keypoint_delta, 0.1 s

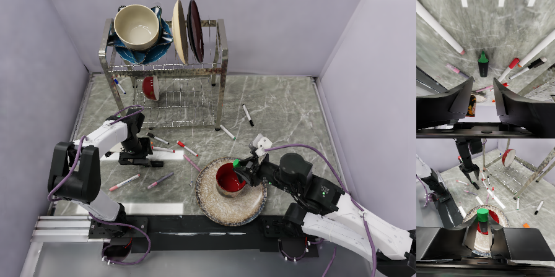R 105 711 324, -80 27 54, 56 1 83, 25. L -220 902 434, 0 100 -1, -2 1 100, 51. Camera 956, 2 86 51, 100 -2 0

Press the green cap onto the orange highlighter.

R478517521515501522487500480 L500500500500500504500500495
